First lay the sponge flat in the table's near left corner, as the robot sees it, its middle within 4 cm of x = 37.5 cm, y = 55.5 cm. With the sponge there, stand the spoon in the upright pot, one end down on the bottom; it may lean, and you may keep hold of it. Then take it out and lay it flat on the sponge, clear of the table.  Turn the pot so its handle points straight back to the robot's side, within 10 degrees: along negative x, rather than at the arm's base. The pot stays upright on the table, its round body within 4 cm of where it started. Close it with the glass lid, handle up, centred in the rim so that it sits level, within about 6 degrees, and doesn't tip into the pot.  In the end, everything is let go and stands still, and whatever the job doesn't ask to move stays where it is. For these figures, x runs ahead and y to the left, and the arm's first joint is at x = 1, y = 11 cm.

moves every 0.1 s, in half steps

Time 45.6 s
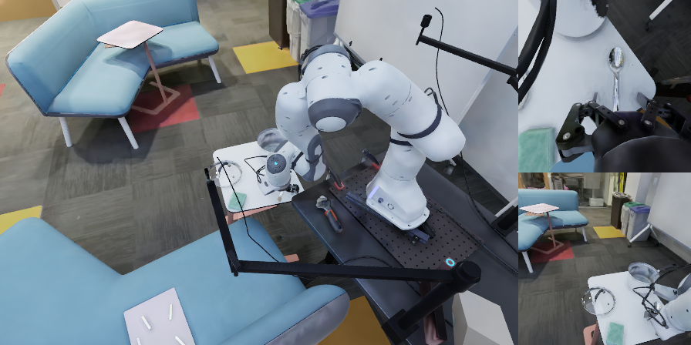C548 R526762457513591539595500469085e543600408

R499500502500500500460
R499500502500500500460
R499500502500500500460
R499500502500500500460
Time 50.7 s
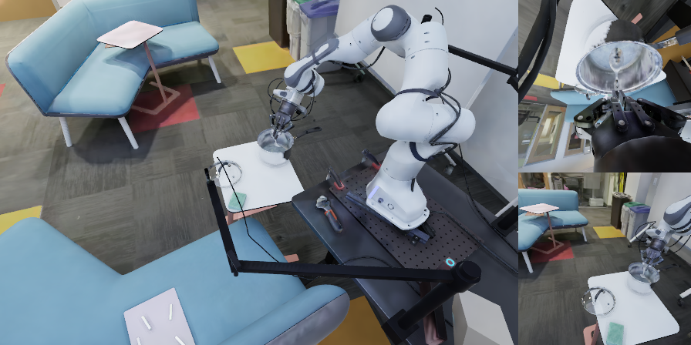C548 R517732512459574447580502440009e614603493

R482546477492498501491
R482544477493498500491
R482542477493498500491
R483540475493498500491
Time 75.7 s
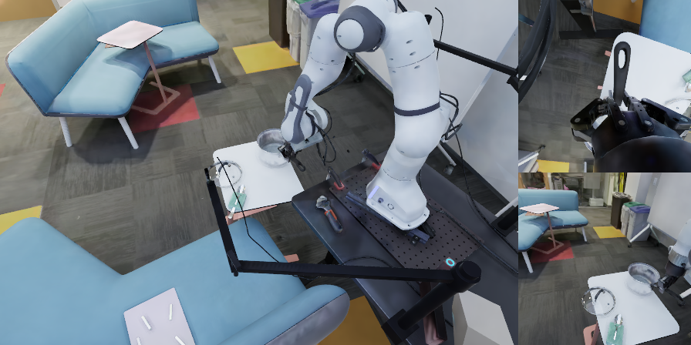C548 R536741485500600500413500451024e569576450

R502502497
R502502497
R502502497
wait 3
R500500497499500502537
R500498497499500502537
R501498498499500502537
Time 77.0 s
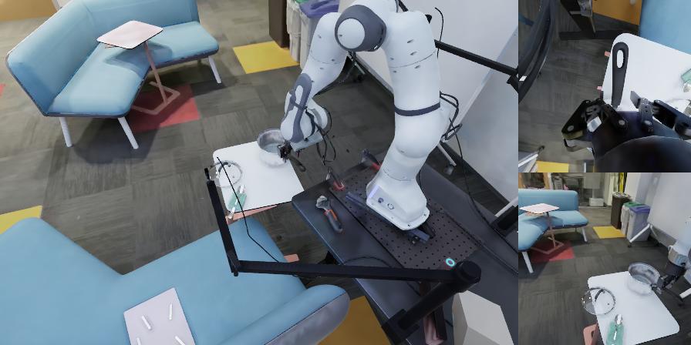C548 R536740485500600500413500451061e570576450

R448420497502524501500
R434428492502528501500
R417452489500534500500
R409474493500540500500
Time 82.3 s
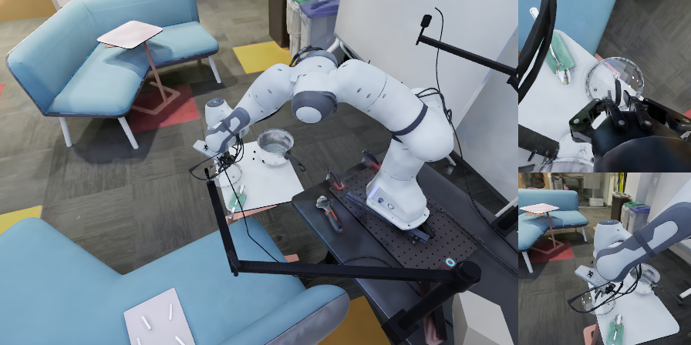C548 R459750482500600500419500558025e539614432

R501500498500500500471
R501500498500500500480
R501500498500500500487
R501500498500500500487
R501500498500500500487
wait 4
R503472500
R503444500
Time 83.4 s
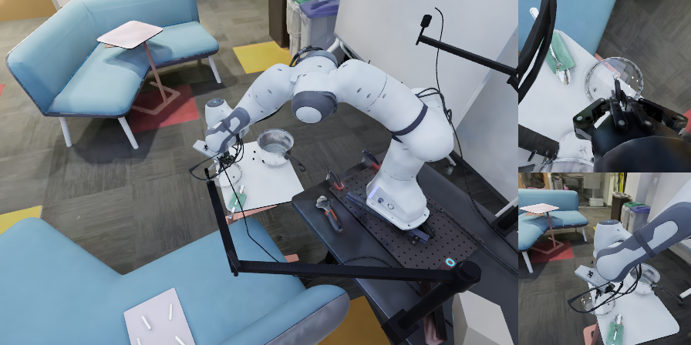C548 R459750482500600500419500558013e540613432

R506398502
R512356504
R540336517
R569334528
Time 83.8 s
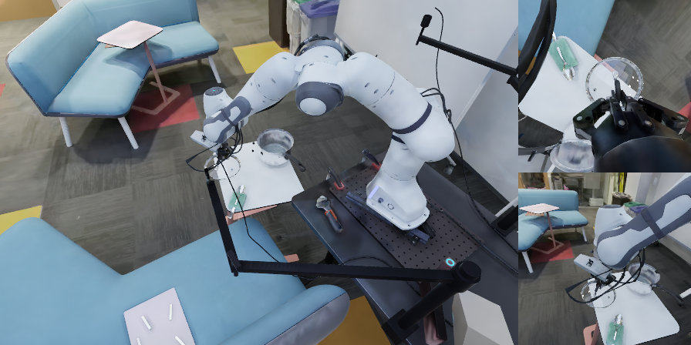C548 R459735484499600500419499559013e542604431

R570378524
R584416527
R592444527500492497490
R597458536500492497490
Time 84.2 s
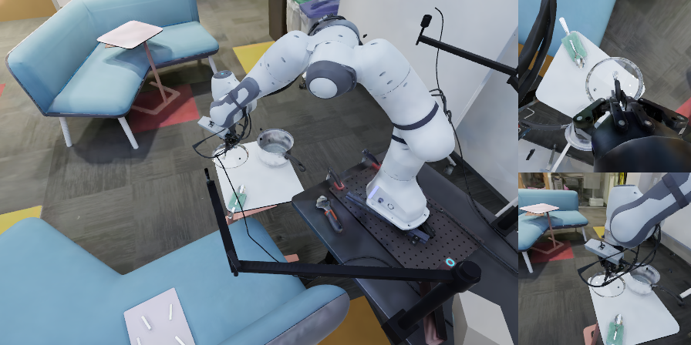C548 R469724488500600499421501561013e548592431

R574464531501492498490
R571464539502492501490
R571466542502490504490
R581468549504490505490
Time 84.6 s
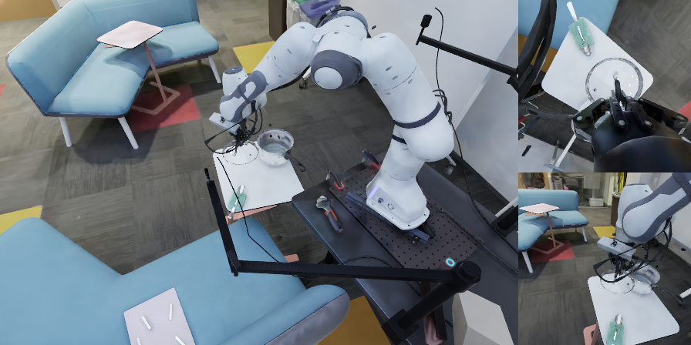C548 R479723492502600498421503561013e551588432

R564470542504492505490
R568470542502492504490
R570470544502492504490
R576470548504490505490
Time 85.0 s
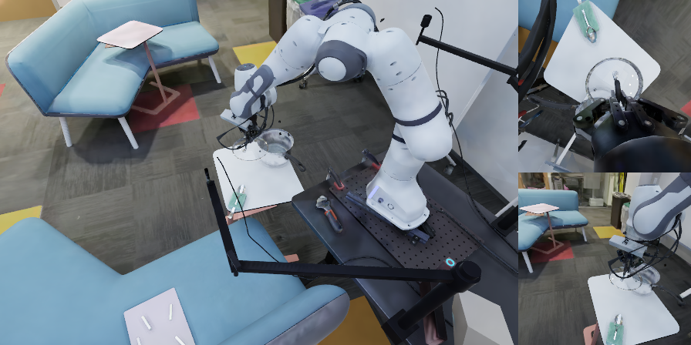C548 R491723498502600498421503561013e555583435

R559470541504490505490
R564470542504492505490
R567470544504492505490
R575470550504492505490
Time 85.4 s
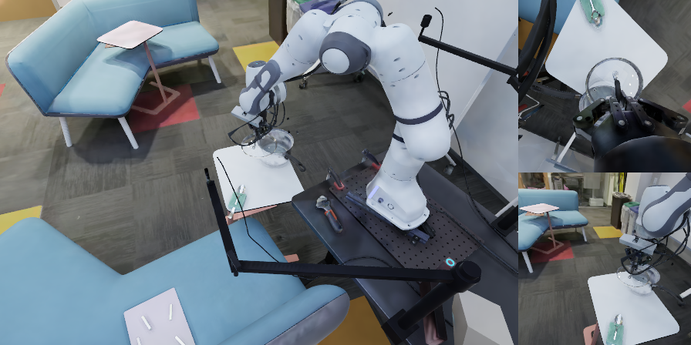C548 R501723503502600499421502561013e559580438

R561470542504492505490
R558472542504492505490
R552474538502490507490
R549476538504490505490
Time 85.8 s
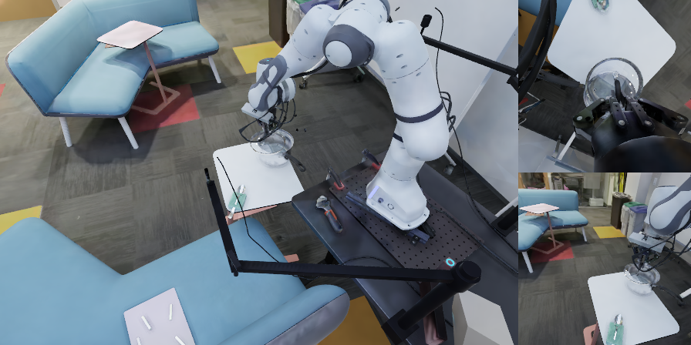C548 R511723508502600499421503561013e562578440

R546478536504492505490
R536478532502492507490
R526476526502492507490
R516480522502492507490
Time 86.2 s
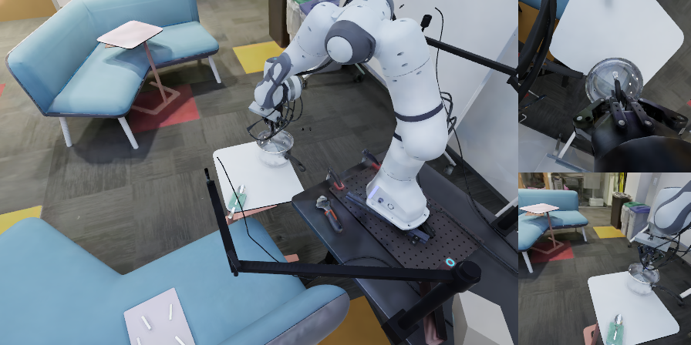C548 R517724511503600499420503561013e564577442

R509482519502492507490
R504486518502492507490
R503490517502492507490
R501492518502494507490
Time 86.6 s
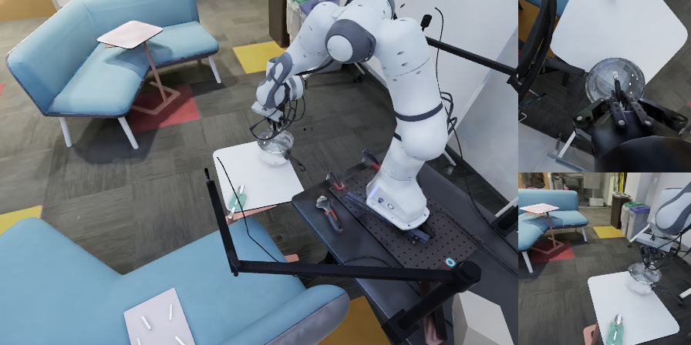C548 R520724512503600498420503560013e564577443

R502494521502494507490
R497492520504494508490
R494490518504494508490
R491490516504494508490
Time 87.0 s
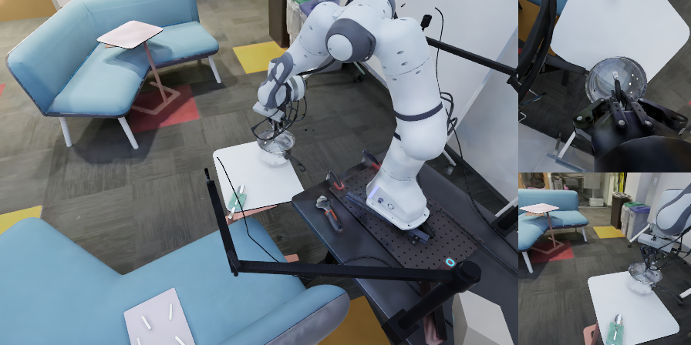C548 R521725513503600498420503560013e565577444

R489488515502494507490
R489488515502494507490
R489488515502494507490
R492488514504494505490
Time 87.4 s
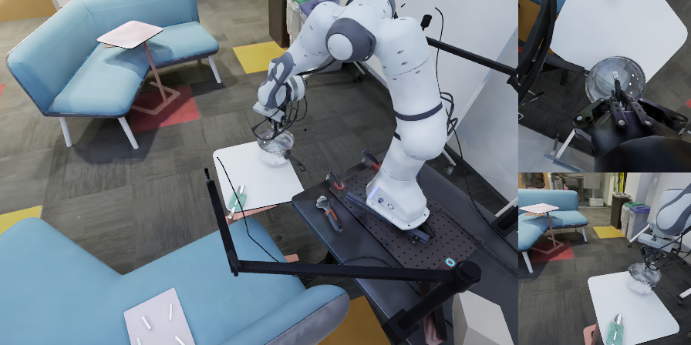C548 R521725514501600499419501559013e565577445

R493488510
R494488505
R496490499
R498494499
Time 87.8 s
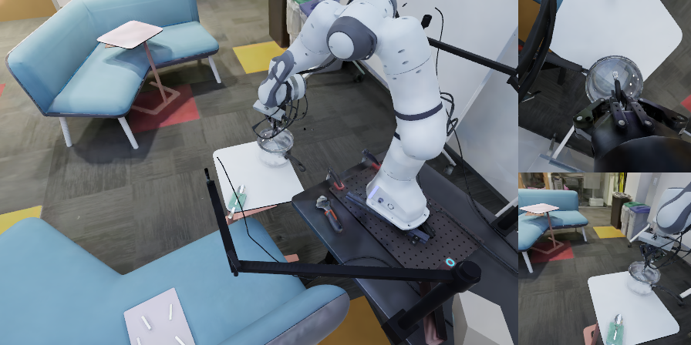C548 R520723515500600500418499558013e566577445

hold
R504502498
R504502498
R504502498
R504502498
R504502498
hold
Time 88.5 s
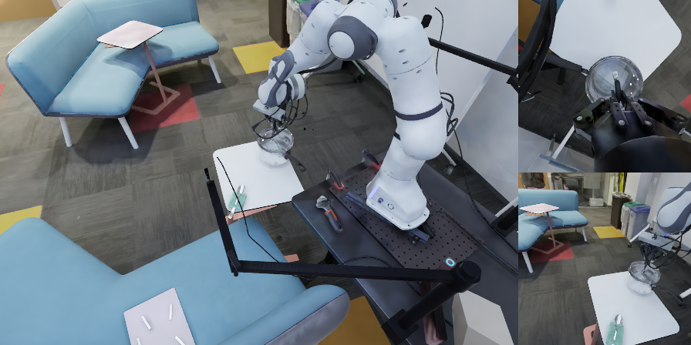C548 R520723515500600500418499558013e566576445

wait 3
R500502500
R500504500
R500508500
R500512500
R500514500
R500516503
R499518504
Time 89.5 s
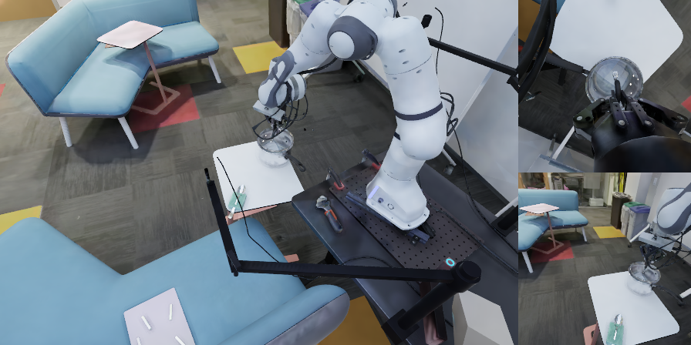C548 R520724514500600500418500558013e566577445

R501518506
R498516506
R497514508
R496512509
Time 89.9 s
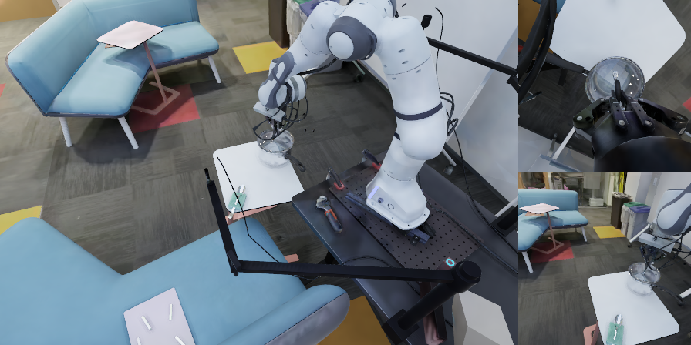C548 R520725514500600499418501558013e565577445

R496510509
R496510509
R496510509
R496508509
R496508509
R495508506
R496506505
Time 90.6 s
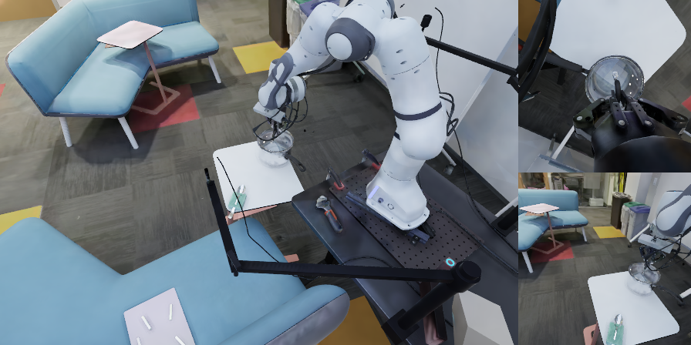C548 R520726515500600501418500557013e565578446

hold
hold
R501494498
R501494498
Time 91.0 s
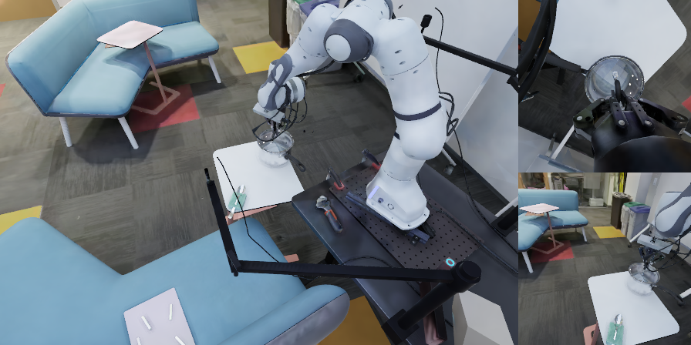C548 R520727515500600501418500557013e564579446

R501494498
R501494498
R501494498
R501494498
R501494498
R501494498
R502494497
R502496497
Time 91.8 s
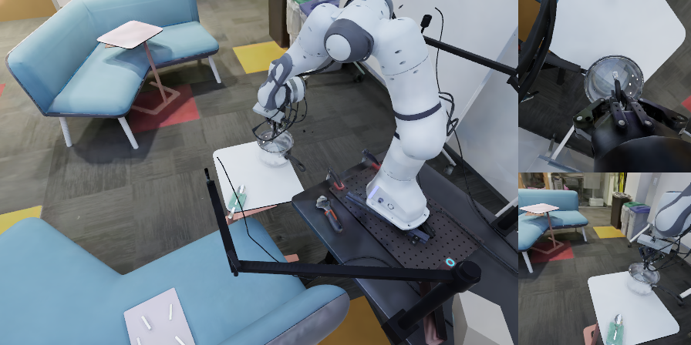C548 R520726515500600501418500558013e564579446

R501496496
R502498494
R502500494
R503500492
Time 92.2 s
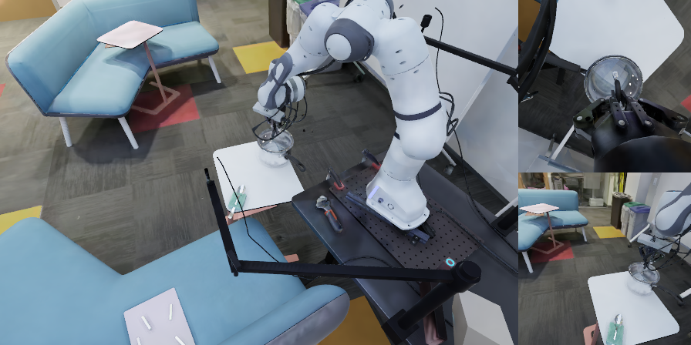C548 R520726515500600501418499558013e564578446

R502500494
R502500494
R502500497
hold
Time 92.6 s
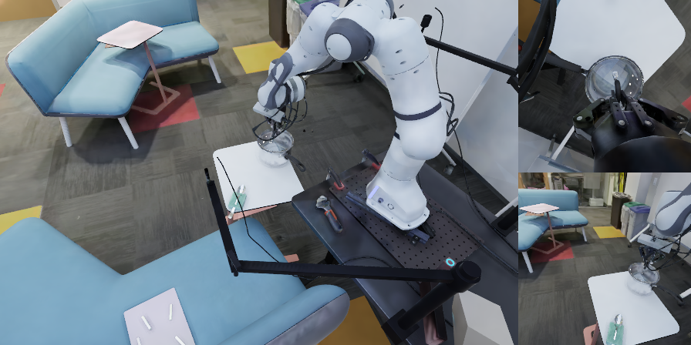C548 R520726515500600500418500558013e564578446

hold
hold
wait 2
R498500499500500500540
R498500499500500500540
